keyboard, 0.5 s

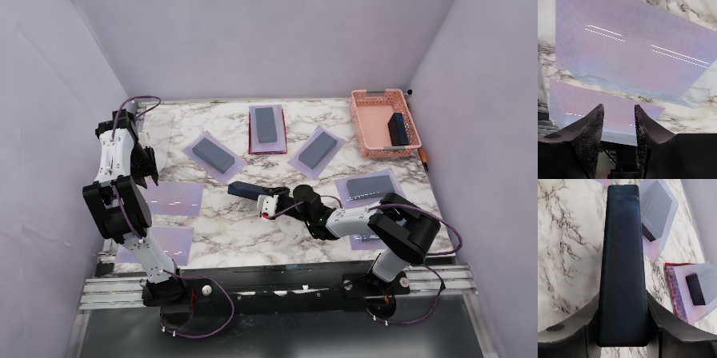R -6 863 423, -87 27 42, 16 -65 74, 34. L -374 840 459, -2 100 8, 95 -1 30, 30. Camera 959, 1 87 49, 100 -1 0

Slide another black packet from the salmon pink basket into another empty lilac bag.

R> a17 r8 w5 i15 q9 l10 x34 L> x1
